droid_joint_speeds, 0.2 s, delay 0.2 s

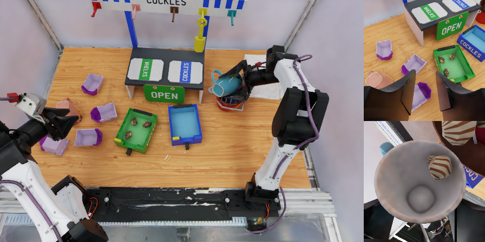R joints -9 113 91 -60 -56 39, 390 -214 170, 20 81 -55, -60 -34 -72, 75. L joints 44 37 45 -46 71 37, 214 295 259, 84 -50 -21, -52 -86 -1, 35. Camera -112 -39 855, 46 -1 -89, 0 -100 2

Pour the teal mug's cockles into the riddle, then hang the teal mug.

[-0.01, -0.01, -0.04, 0.04, -0.02, 0.03, 0.24, 0.00, 0.00, 0.00, 0.00, 0.00, 0.00, 0.58]
